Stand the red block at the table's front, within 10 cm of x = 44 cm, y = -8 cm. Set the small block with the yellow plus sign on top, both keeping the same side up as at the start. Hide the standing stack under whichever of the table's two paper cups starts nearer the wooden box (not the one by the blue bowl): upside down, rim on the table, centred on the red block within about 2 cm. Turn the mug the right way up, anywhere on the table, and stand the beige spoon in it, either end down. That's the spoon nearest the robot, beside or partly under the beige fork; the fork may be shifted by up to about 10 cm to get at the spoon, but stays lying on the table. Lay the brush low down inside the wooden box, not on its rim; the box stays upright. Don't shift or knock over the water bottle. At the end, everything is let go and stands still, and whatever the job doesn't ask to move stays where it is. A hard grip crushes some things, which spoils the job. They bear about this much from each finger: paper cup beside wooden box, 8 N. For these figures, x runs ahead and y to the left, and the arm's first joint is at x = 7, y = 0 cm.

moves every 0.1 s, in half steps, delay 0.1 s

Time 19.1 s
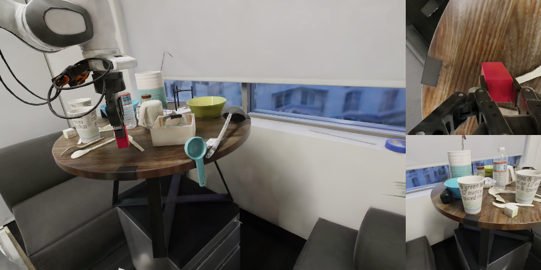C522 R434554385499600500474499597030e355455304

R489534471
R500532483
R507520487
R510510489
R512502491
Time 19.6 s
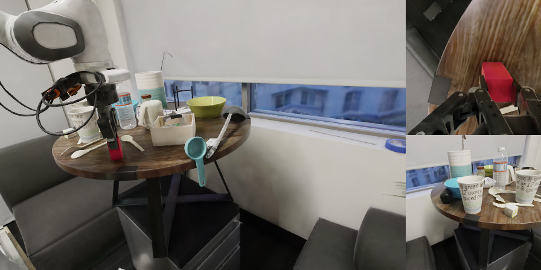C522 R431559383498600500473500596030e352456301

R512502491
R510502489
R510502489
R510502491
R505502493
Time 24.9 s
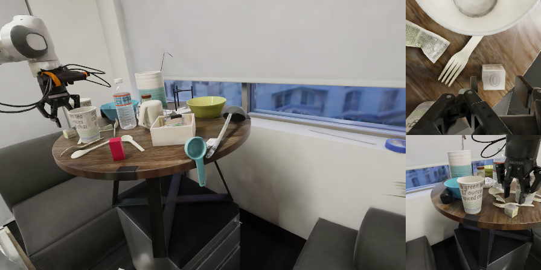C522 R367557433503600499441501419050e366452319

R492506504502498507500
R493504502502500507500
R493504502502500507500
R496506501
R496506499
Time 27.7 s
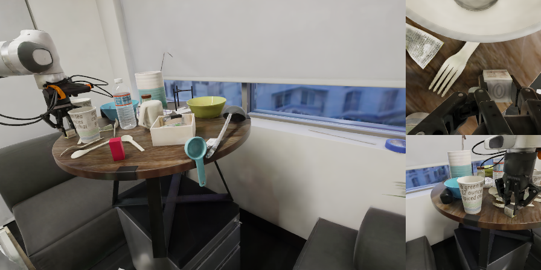C522 R366566433499600500442500419031e367452323

R502444501498500499470
R512392491498500499470
R518348479498502499490
R540322459500506500490
R556314444502512501490
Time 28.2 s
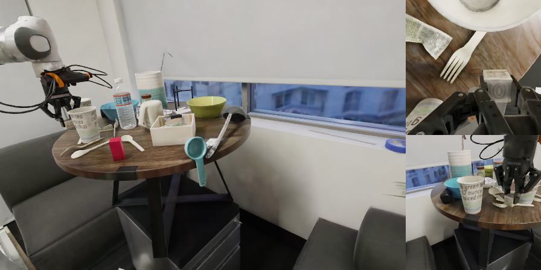C522 R367554434499600501441500419031e367452318

R581344423502518501490
R599376408499522502490
R622428391497530501490
R640464380496536499490
R649502373497540497490
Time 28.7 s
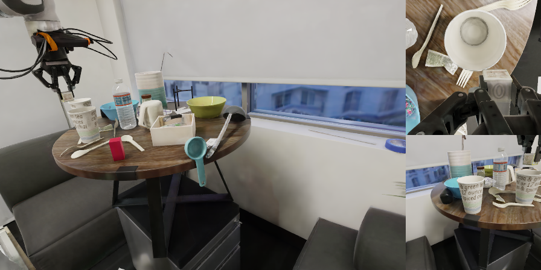C522 R386528420496600504429500430031e366455300

R649528368495544496490
R643548366495548496490
R637558366493552495490
R627562377493552495490
R617562391496552494490
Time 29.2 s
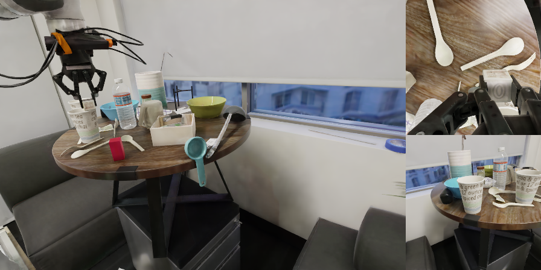C522 R415536398496600501412497453031e362459291

R600556410496542492490
R585552422496534492490
R564540440498522493490
R550532454498514493490
R532520471498508493490
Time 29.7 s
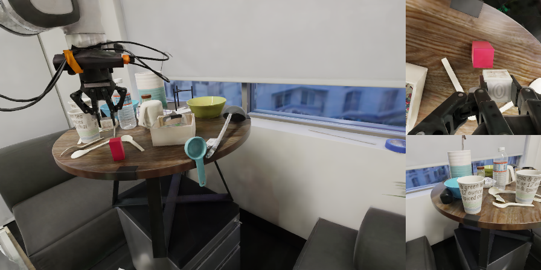C522 R431545384497600501404498471031e359460290

R519510483498504495490
R512504490498502495490
R509502493498502495490
R509502493498502495490
R509502493498502495490
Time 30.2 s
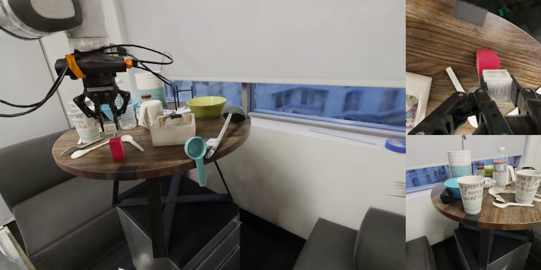C522 R432546383498600501404498472031e359460289

R507502492
R504500495
hold
hold
hold
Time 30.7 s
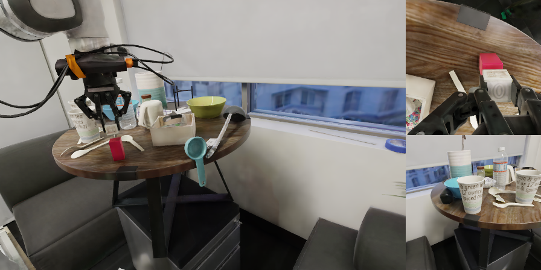C522 R433547382500600500404500472031e359460289

hold
hold
R501512498501502498490
R503526497501504498490
R501532496
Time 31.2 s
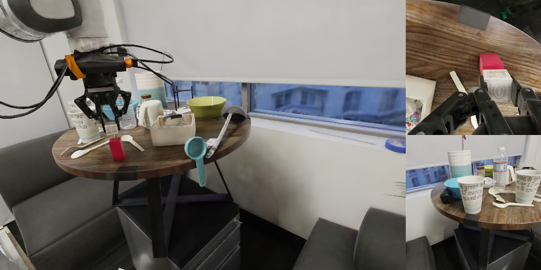C522 R433547382500600500404501474031e359460289

R501532496
R503522499
R503512499
R504506499
R504504499
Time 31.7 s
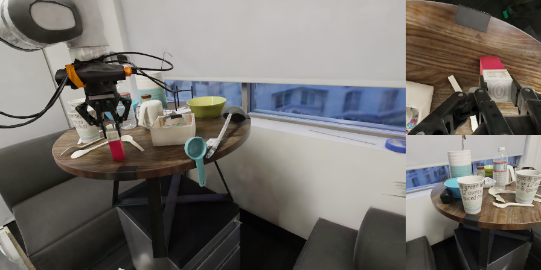C522 R433551382501600501403501474031e359460289

R504504499
R504504499
R504504499
R504504499
R503504499
R503504499
R503504499
R503504499
R503504499
R503502499497500501520
R503502499497500501520
R500476500497500501520
R499448504498498499513
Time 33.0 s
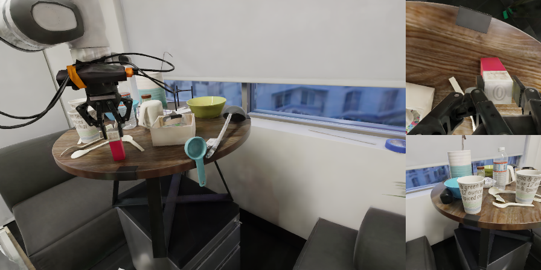C522 R434552381500600500403500475042e359459290

R484416515493488495500
R467396522486480491500
R435400540473462480500
R411412553464448470500
R403434552459444466500
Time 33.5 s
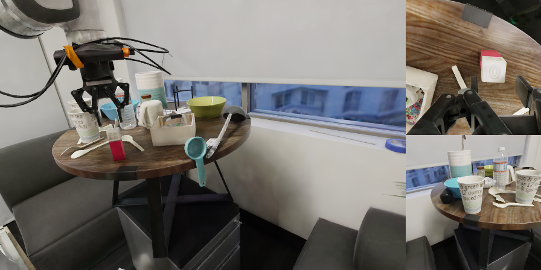C522 R431542385507599493406504465051e359459292

R407452545460448464500
R413462537461452461500
R415464531461454454500
R401460528459450443500
R389456526458446434500
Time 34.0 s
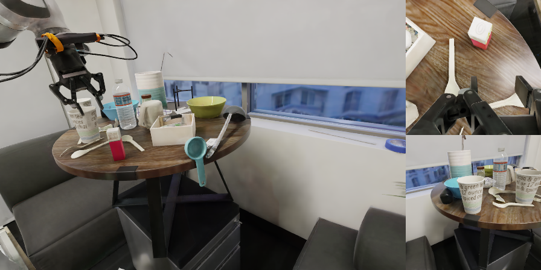C522 R413536396541588475430513430051e358457297

R379458523459444426539
R378460520461442420539
R384468520466440418535
R391474520468440416527
R407496528472438418518
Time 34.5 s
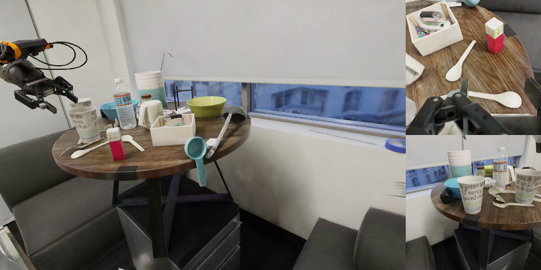C522 R393532402581555481468516407075e355455304

R419516537475436421509
R446550551479438433500
R468576561482444445500
R489586560488460462500
R501590558494472475500
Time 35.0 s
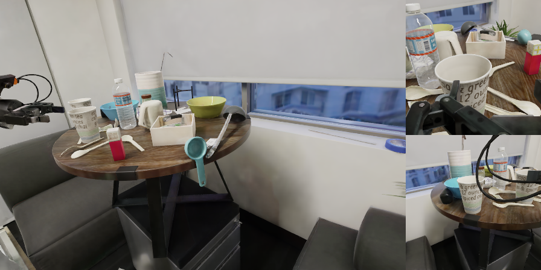C522 R381543412598513518518501402089e353453321

R504572548500486487500
R505552540505494493500
R499520527506500494500
R496492518508502494500
R494474511510502495500
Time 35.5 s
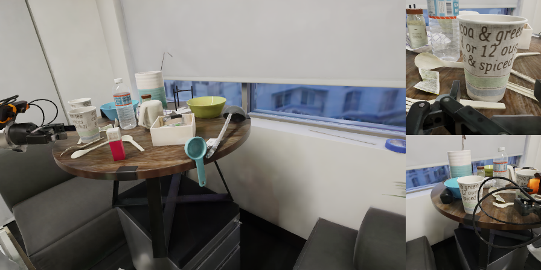C522 R383559418596511525525496403089e354454341

R495466507511502493500
R496462505511502493500
R497464503511502493500
R495470502508502494500
R496478501505500498500
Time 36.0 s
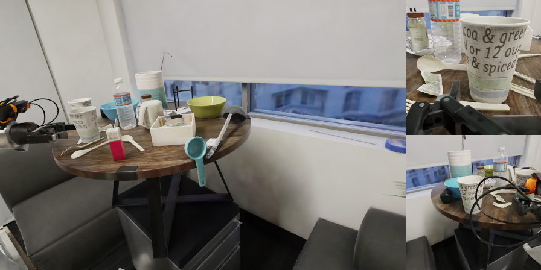C522 R383556419597508524524499403089e354455343

R498488499
R501492498
R501496496
R502498494
R502500494
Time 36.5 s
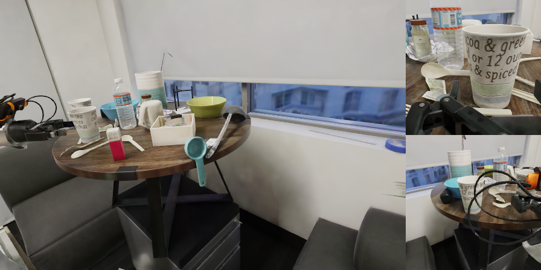C522 R382554420597507525525500403089e354454342

R504502495
R504502495
R502504494
R501504496
R499502497
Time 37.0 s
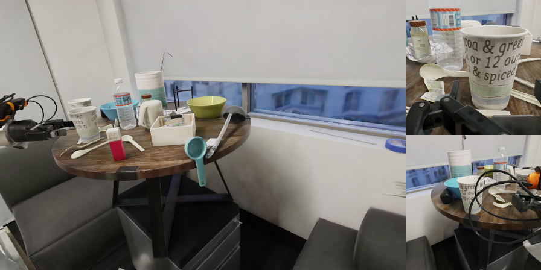C522 R383554419597506524525500403089e354454341

hold
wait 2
R499504502
R499504502
R518504509
R538502513
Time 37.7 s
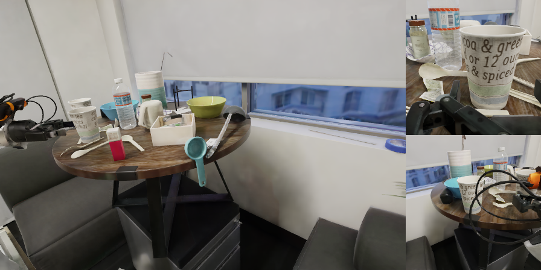C522 R383554419597507524524500403089e354454341

R559502519
R574502524
R570502523
R563502520
R545500518
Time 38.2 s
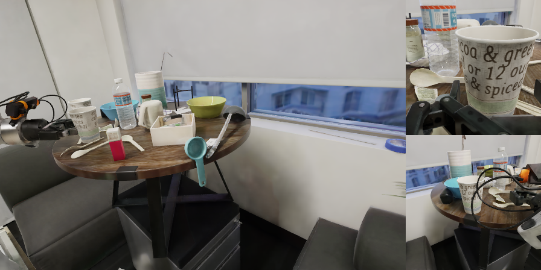C522 R394555421597508523523500403089e356454340

R534500517
R521500514
R513500511
R507500509
R507500511
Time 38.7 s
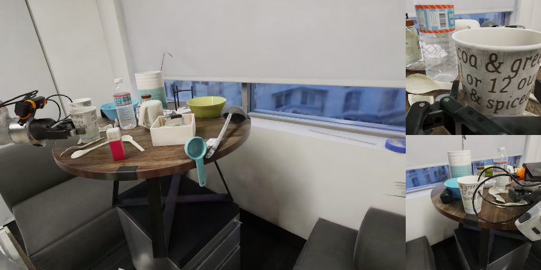C522 R397555422597508523523500403089e357454340

R507498511
R506500508
R502500505
hold
hold
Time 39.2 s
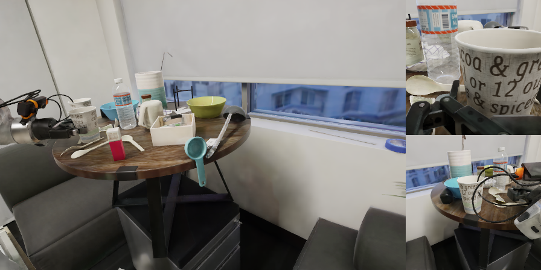C522 R398555423597507524524500403089e357454340

hold
hold
R498500499500500500484
R498500499500500500484
R501500498500500500487
hold
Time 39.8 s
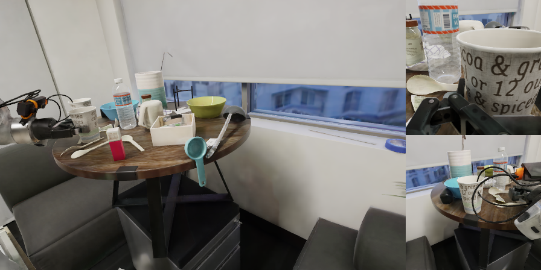C522 R398555423597507525525500403075e357454340

R506482500501502498500
R511464500
R523440489501524496500
R531420479500542494500
R537414462499570508500
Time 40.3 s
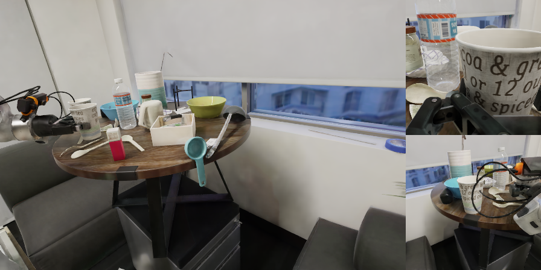C522 R400551423598506521521500402073e357453338

R539418457496588522500
R540430455494590547500
R538440458494586564500
R534450459494572581500
R530454458497562590500
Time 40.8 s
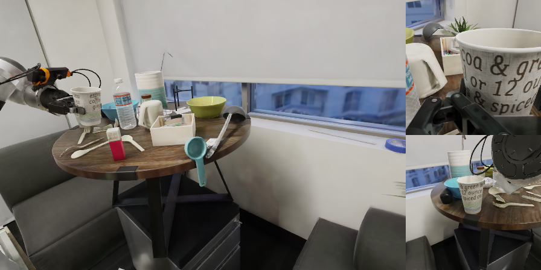C522 R408537415593526473473496404073e359453335

R522462461501548598500
R518468468506538602500
R516474472509530605500
R513478477511524606500
R511482481515518607500
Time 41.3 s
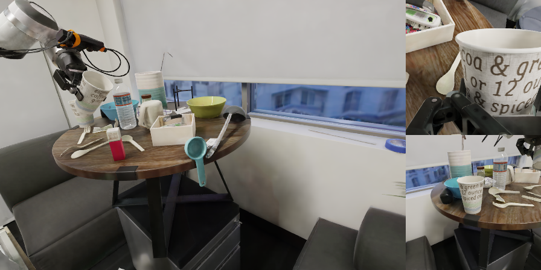C522 R414530406549573452456474414073e361452326

R510484484517516606500
R510484484522516605500
R508482484522514605500
R505482485526516605500
R508482490531516604500
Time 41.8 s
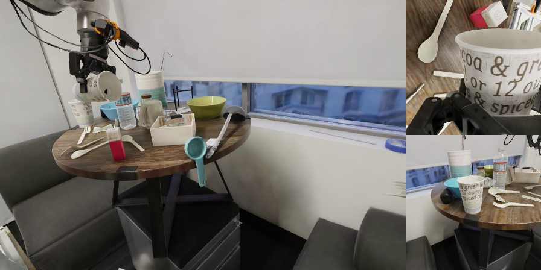C522 R418526400482593467471463412073e367452324

R508484494536520602500
R512482496539522599500
R514484496545528595500
R516484497548532591500
R516484497553538585500
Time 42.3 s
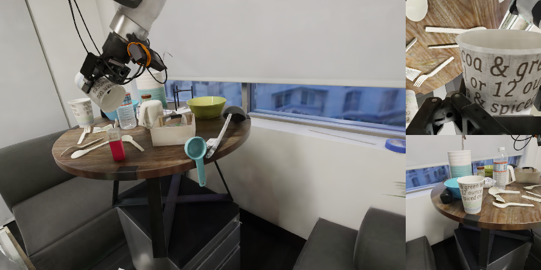C522 R420524396433574497475473407073e376453327

R517486495557544580500
R513492494557554571500
R512492491559562568500
R510494489556570556500
R509494486557578550500
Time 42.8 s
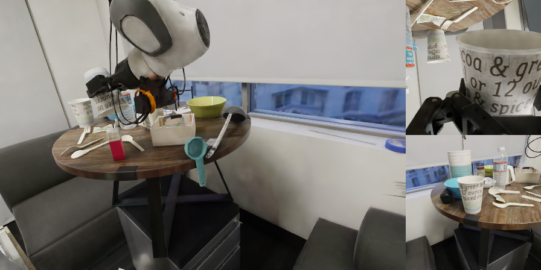C522 R425523394416532544451492413073e382454327

R510498484550584537500
R510502484545592529500
R508504484534586518500
R504502482528578512500
R502502484519558507500
